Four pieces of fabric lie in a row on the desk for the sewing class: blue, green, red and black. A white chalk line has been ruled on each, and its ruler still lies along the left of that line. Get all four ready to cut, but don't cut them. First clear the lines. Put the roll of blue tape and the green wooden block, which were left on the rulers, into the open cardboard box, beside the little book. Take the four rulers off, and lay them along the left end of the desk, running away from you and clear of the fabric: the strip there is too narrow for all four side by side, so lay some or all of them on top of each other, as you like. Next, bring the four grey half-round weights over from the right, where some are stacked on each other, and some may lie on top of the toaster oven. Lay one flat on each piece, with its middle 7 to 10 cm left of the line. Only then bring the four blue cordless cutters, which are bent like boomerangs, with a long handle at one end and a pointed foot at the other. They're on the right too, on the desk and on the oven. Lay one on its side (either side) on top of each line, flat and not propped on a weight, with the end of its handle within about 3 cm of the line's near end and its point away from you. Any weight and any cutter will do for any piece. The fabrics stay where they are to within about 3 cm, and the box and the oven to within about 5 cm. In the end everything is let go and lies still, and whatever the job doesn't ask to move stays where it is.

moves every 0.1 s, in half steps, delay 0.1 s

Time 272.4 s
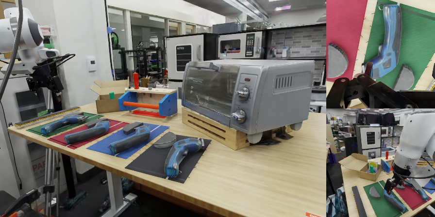C516 R382550459506598517405500531084e410430348

R505478491493496501500
R503490490493496501500
R502492492495496502500
R501492494495496502500
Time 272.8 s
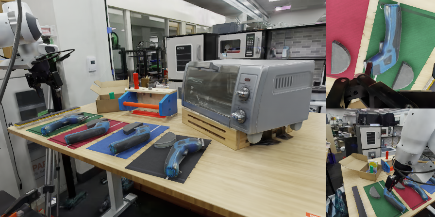C516 R382547458506598517405500531084e410429346

R503490495
R504490497
R503492499
R500496500
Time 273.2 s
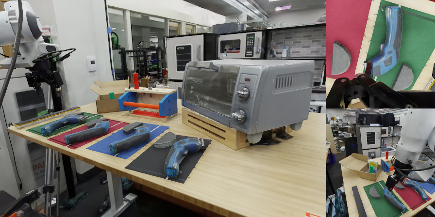C516 R382546458505599515405500530084e411429346

hold
hold
hold
hold
